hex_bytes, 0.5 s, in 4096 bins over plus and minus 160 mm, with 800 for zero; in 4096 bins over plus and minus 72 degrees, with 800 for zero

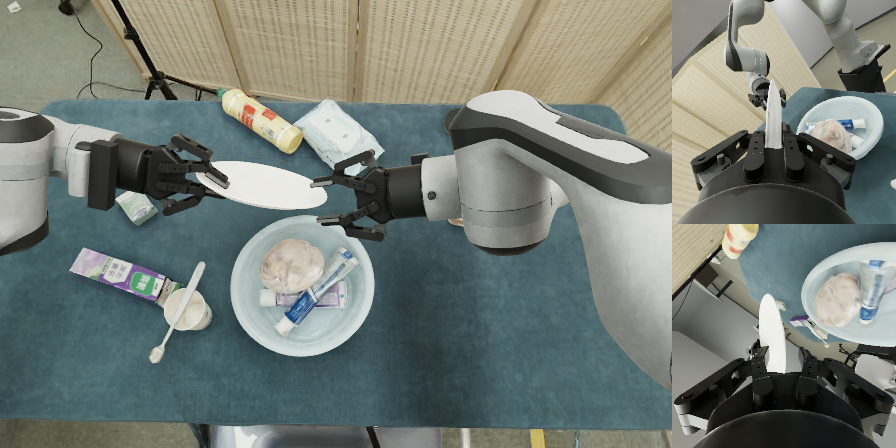R -15 595 274, -93 36 5, 17 56 -81, 47. L -177 585 295, 97 20 -15, -25 66 -71, 8. Camera 851, 0 93 37, 100 0 0

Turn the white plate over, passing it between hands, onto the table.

80B8038068047FF800F58800800800800800800FFE
